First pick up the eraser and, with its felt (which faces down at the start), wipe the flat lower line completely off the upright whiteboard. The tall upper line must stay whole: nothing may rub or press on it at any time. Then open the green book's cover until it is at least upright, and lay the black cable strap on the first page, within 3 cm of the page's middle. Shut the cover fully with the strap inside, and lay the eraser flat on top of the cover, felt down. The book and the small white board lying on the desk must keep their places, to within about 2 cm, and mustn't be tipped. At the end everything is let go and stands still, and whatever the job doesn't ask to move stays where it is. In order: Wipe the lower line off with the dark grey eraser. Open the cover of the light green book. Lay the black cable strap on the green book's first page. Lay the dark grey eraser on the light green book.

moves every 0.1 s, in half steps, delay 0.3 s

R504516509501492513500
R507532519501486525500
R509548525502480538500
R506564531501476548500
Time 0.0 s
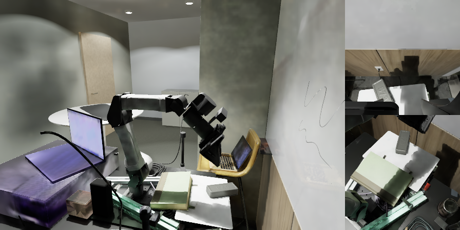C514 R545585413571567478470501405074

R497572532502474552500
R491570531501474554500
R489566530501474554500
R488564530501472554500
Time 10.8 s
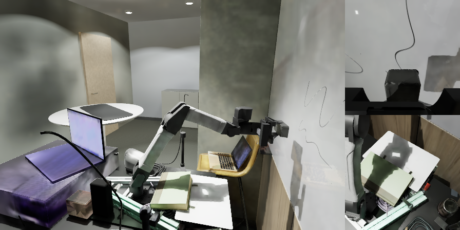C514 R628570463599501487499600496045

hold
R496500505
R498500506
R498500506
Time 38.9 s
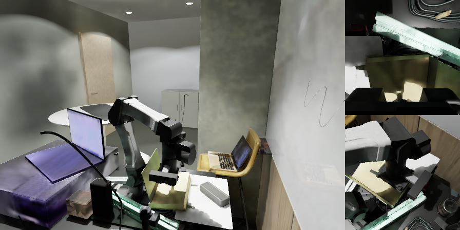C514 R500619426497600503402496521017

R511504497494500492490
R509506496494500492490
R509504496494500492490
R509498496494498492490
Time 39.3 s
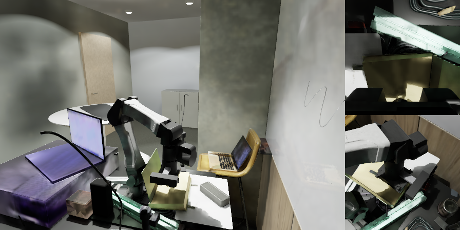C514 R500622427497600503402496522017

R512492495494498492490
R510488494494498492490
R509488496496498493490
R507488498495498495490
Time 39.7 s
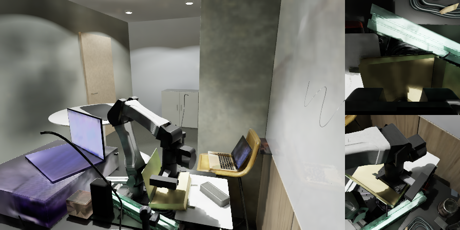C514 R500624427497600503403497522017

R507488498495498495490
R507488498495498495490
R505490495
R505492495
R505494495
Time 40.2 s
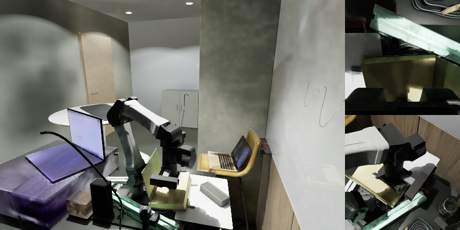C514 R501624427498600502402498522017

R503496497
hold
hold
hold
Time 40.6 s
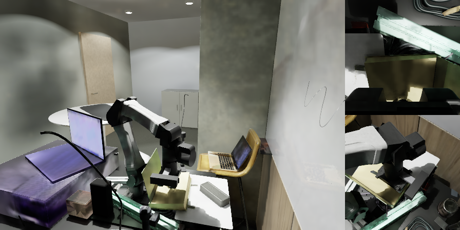C514 R501623427500600500402500522017

R500496500502500501536
R500492500502500501536
R495462488500500500531
R488436478502500501509
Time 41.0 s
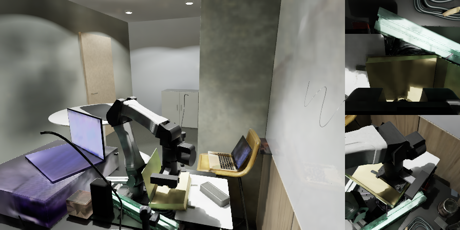C514 R501623427500600500402500522019

R473420457499498502500
R456420442
R442444440502492507500
R435462442504488509500
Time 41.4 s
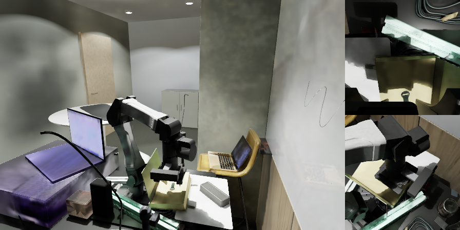C514 R503615423504600497403504523053

R439478452504484509500
R443478451502482507500
R444476447501482504500
R448476448499484504500
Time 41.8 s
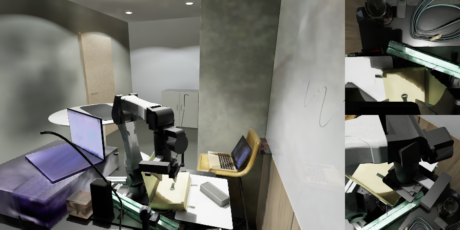C514 R497605411505600494404507526052

R436484463499484504500
R422492482499484504500
R428498497501486504500
R426500519497488503500
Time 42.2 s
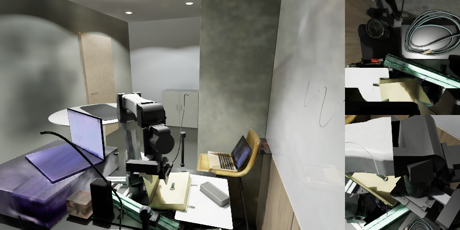C514 R489600401505599490403507524052

R430502536493486502500
R446506539496488501500
R473508546492490498500
R496510551493490496500
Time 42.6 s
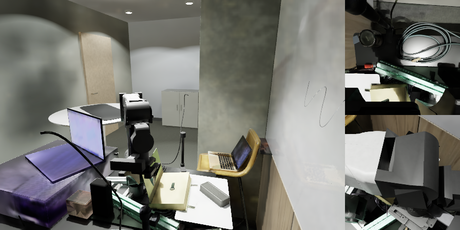C514 R478598398503599486403506522052

R504514553491492495500
R504510538493494496500
R506510531497496495500
R506512529499498496500
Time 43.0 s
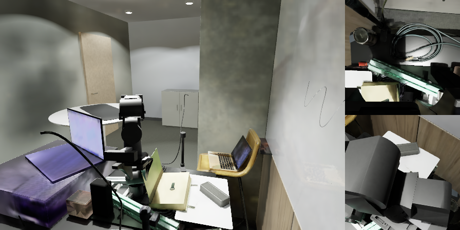C514 R472598404504598478402508519052

R508514529501498496500
R508512529499500496500
R507512527499502496500
R505514528
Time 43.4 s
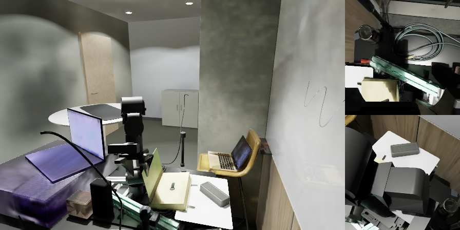C514 R473598409506596472402511516052

R503514528501502496500
R504514524
R503514519507500498500
R502514515509500498500
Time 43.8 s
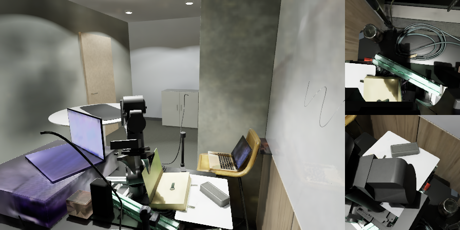C514 R474597412509594467402514515052

R501514513510500501500
R499514512510500501500
R499514512510500501500
R499514510508500500500
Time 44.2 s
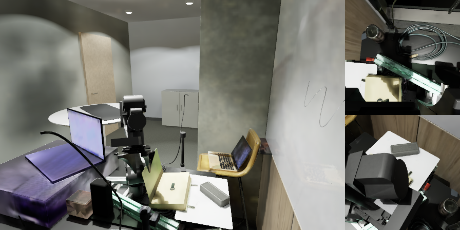C514 R474597413510593464402516515052

R500510506506500500500
R501504504
hold
hold
hold
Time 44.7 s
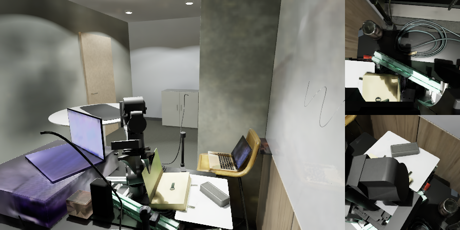C514 R474599414509594468402515515052

hold
R522498494506500500500
R544498490515500498500
R564502485525500501500
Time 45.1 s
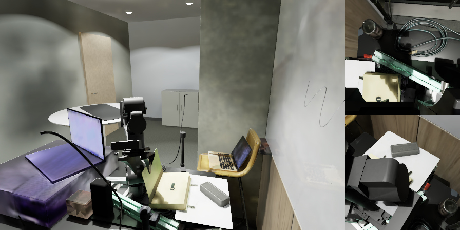C514 R474599415510594468402515515052

R572502479527504501500
R576508480527508508500
R576516482526510511500
R575522486525510515500
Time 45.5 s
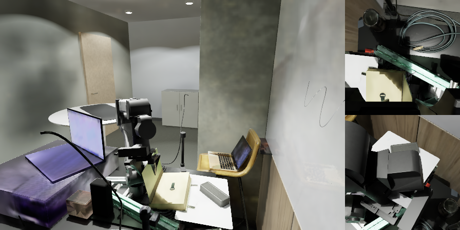C514 R481601414509598481402512513052

R571528484524512519500
R568534486521510520500
R564538487519508522500
R558536487514508518500
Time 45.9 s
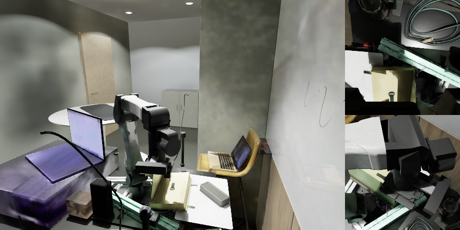C514 R492605413500600501401500514052

R554534486510506517500
R549528487505506512500
R549524487502504509500
R553514488497504503500
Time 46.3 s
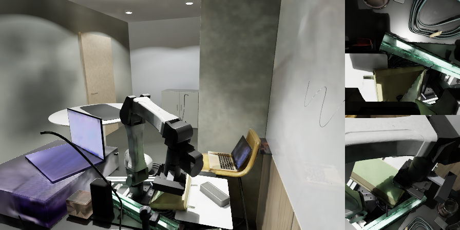C514 R500612412486598516402484515052

R560504488492502500500
R575492500490492491500
R584486511489480487500
R585490522494468484500
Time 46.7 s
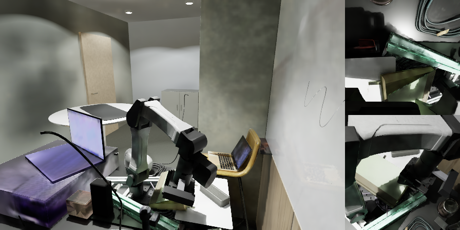C514 R507616411480596519404477515052

R582496527500462484500
R577502528504458485500
R575504527505454483500
R575504529505450483500
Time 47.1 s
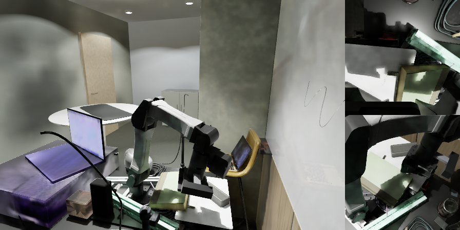C514 R518615414482597514402482504052

R577502530505448481500
R557502518502462484500
R553502517502464486500
R548502515503466488500
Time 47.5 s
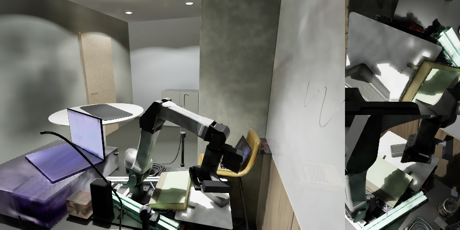C514 R528615419484598514403487481052

R550502516503466488500
R538502513503474490500
R530500512502478492500
R528500510502480492500
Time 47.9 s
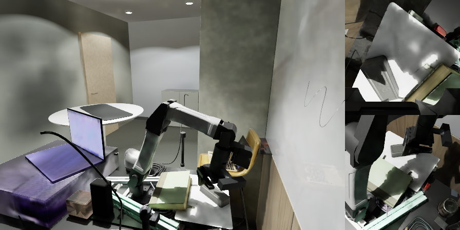C514 R535616422487598514407493464052

R531500509502480492500
R530502512502480492500
R528502512502482494500
R526500511502482494500
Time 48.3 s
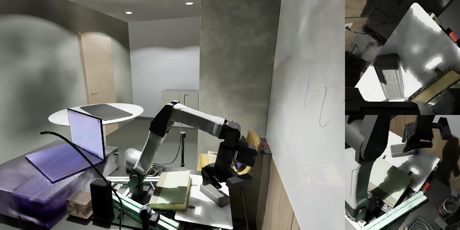C514 R539616424488598514411496455052

R526500511502484494500
R521500508502486494500
R515500506501490496500
R510500503499494498500
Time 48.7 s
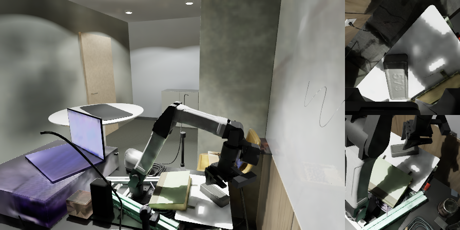C514 R542616426489598514414498449052

R510500503
R510502503
R510502503
R510502501
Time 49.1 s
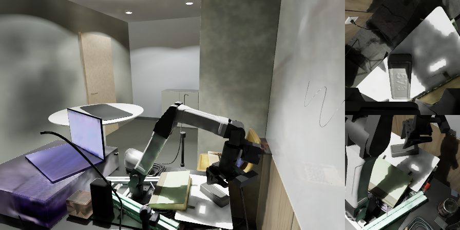C514 R543616426490598515416499446052

R507502498
R505502497
hold
hold
hold
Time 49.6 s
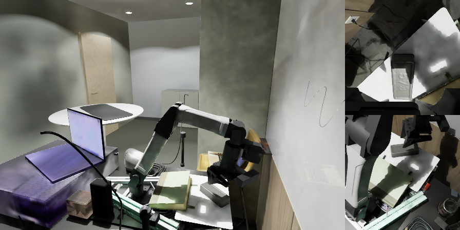C514 R544616427490598514417500445052

R501520498501498498522
R501538498501498498522
R498550499502498501512
R494550498
R499544498
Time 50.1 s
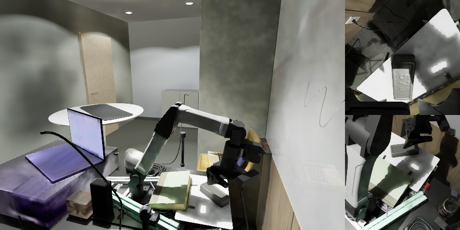C514 R545617427491599514417500444069

R499532498
R499526498
R496524499
R494526500
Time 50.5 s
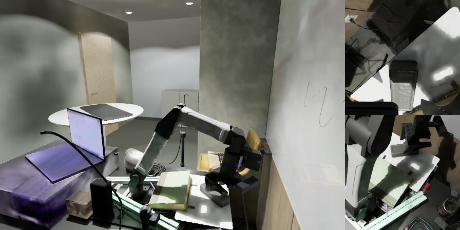C514 R544623427490598514418500443074

R492528500
R494526500
R494526500
R494520500
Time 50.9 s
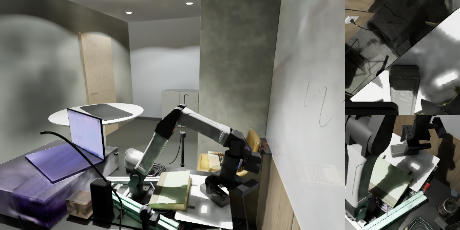C514 R545626427491599514418501443074

R492514500
R492510500
R489508501
R489508501
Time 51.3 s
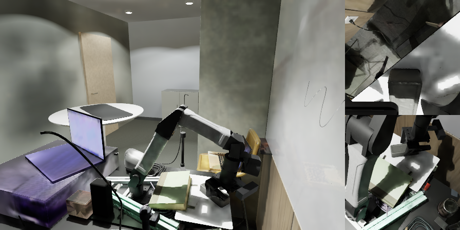C514 R545629426491599514418501443074

R489508501
R491506502
R495502503
hold
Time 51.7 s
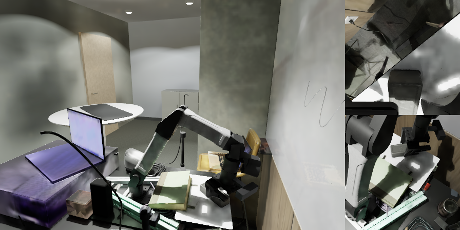C514 R545629427491599514418501443074

hold
hold
R500498500500498500460
R500498500500498500460
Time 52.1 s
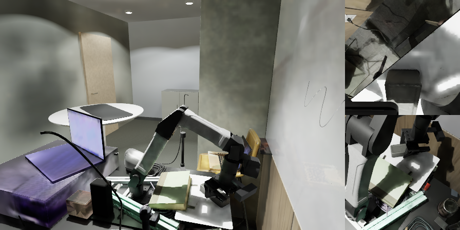C514 R544630427490598515418500443074

R500498500500498500470
R500498500500500500485
R500498500500500500486
R500500500500500500486
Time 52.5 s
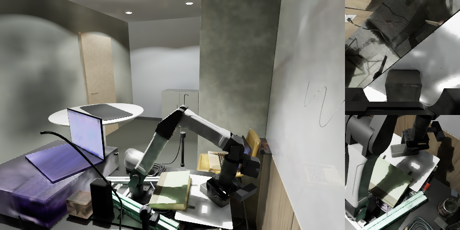C514 R544630427490598515418500443046

R498464499493506496490
R496428499484510489490
R485396500479520486490
R479370502475528478490
R454388508483538479490
R430422514492546483490
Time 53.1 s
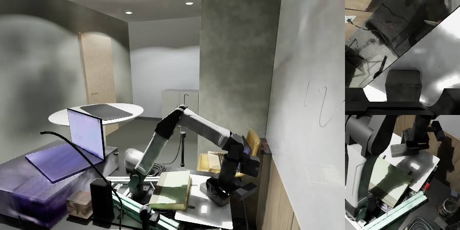C514 R543628427491599513417499444045

R410464516505550491490
R408488516510552493490
R448494508508540492490
R455492512510540486490
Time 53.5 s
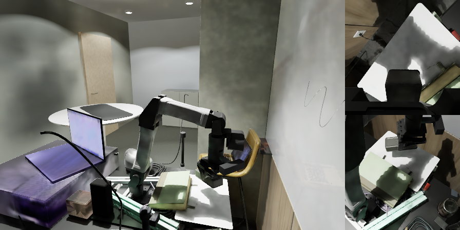C514 R535612429503600505410505457045

R454490514511542482490
R458492515510534486490
R451488513510536486490
R448488517513538485490
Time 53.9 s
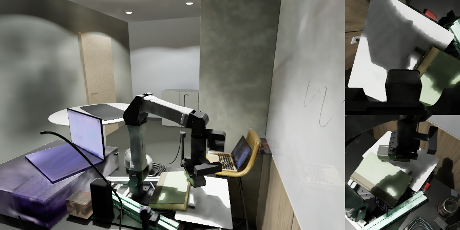C514 R523612430505600508403507477045

R455494519511530489490
R450496517511534489490
R453498518511532489490
R451504518513532489490
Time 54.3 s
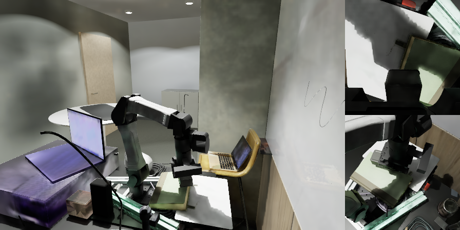C514 R513612432512599511401513495045

R467512514510524493490
R486522513510516494490
R495530511507510496490
R503526505504510493490
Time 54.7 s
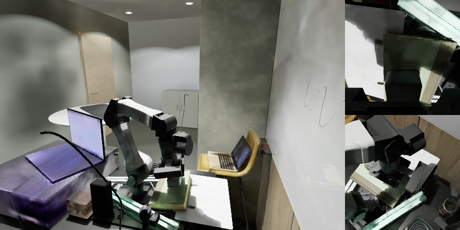C514 R504612433519597513402518511045

R508518500501510490490
R511508497499508489490
R511508497500506492490
R511510497500506494490
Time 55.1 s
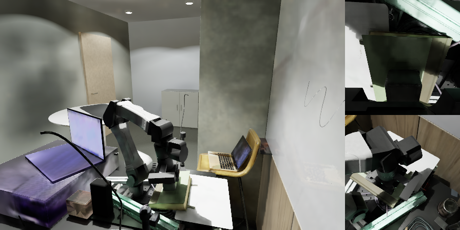C514 R501617435518597516402516515045

R511514499500506494490
R511516499500506494490
R511510499500504494490
R511504499500504494490
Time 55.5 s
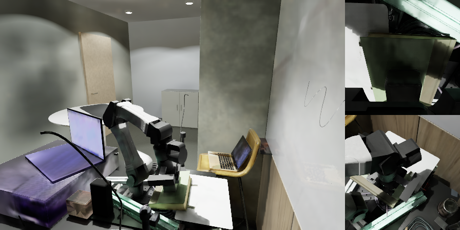C514 R502619435520597516403517516045

R511498499500504494490
R508498500
R506498502
R506498502
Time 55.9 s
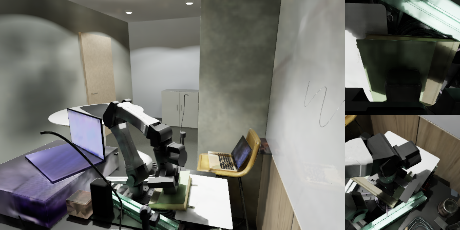C514 R502621435521597515403518517045

R506498502
R504498501
hold
hold
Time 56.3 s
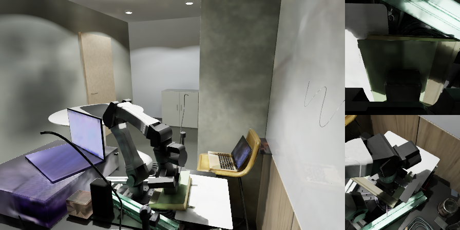C514 R503621435522596515403519518045

hold
R498498499499500502530
R496494499499500502530
R490458491497500503525
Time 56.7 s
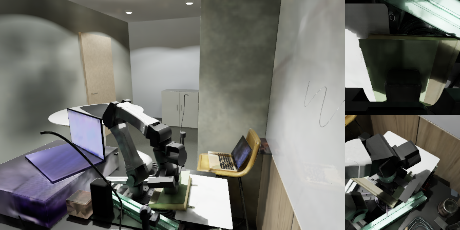C514 R503621435523596515404520519045

R483422485493500502500
R479390478489502503500
R471380477486500504500
R465422492491498510500
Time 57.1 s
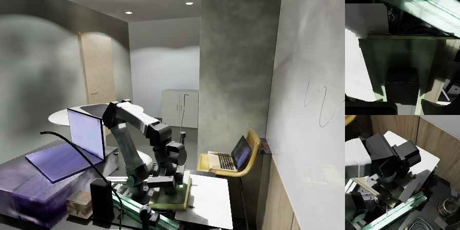C514 R503619435523596515404520520075

R466464503498496514500
R468498510502496515500
R475502508503496513500
R483502501500496508500
